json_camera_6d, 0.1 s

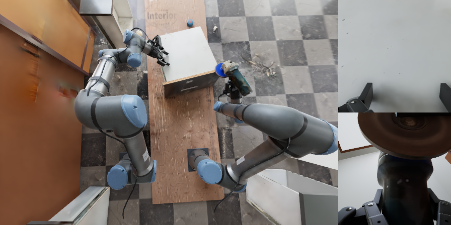R 422 -246 697, -39 -76 -53, -90 44 2, 58. L -3 -395 806, 75 9 65, 10 96 -25, 87. Camera 975, 2 -12 -99
{"right": {"position": [0.422, -0.246, 0.697], "rotation": [-0.221, -0.481, 0.849, -0.895, 0.445, 0.018], "gripper": 0.058}, "left": {"position": [-0.003, -0.395, 0.806], "rotation": [0.649, -0.249, -0.719, 0.099, 0.964, -0.245], "gripper": 0.087}}

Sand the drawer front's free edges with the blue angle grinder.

{"right": {"position": [0.434, -0.249, 0.698], "rotation": [-0.222, -0.474, 0.852, -0.895, 0.445, 0.015], "gripper": 0.016}, "left": {"position": [-0.003, -0.393, 0.810], "rotation": [0.652, -0.253, -0.715, 0.097, 0.963, -0.251], "gripper": 0.087}}
